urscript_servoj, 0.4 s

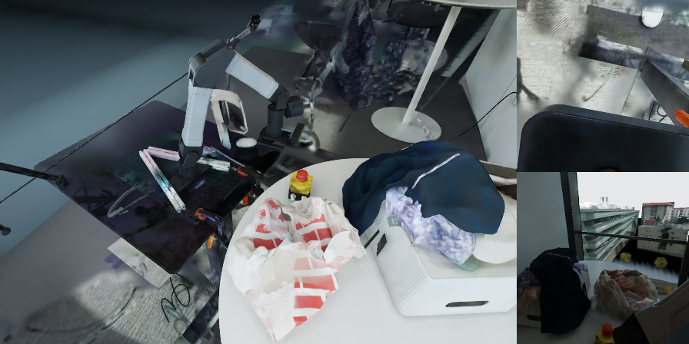R joints 58 108 68 -51 0 43, 131 263 28, 0 -1 -100, 25 -97 1, 60. Camera 592 -414 687, -42 59 -69, 81 58 0
servoj([1.0084, 1.8785, 1.1852, -0.8877, 0.0046, 0.7525])
rq_move(48)

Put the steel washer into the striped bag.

servoj([0.9884, 1.9278, 1.1740, -0.8355, -0.0043, 0.7321])
rq_move(47)
